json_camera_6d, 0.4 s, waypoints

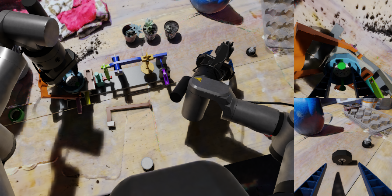R 264 -146 882, 45 -55 71, 86 49 -16, 71. L -253 -62 812, 3 34 94, 61 -75 25, 39. Camera 841, 0 -31 -95
{"right": {"position": [0.264, -0.146, 0.882], "rotation": [0.258, -0.680, -0.686, 0.857, 0.489, -0.163], "gripper": 0.071}, "left": {"position": [-0.253, -0.062, 0.812], "rotation": [-0.792, -0.565, 0.230, 0.609, -0.754, 0.247], "gripper": 0.039}}

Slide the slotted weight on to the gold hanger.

{"right": {"position": [0.281, -0.169, 0.910], "rotation": [0.261, -0.678, -0.687, 0.855, 0.492, -0.162], "gripper": 0.072}, "left": {"position": [-0.253, -0.062, 0.812], "rotation": [-0.792, -0.565, 0.231, 0.609, -0.753, 0.249], "gripper": 0.000}}
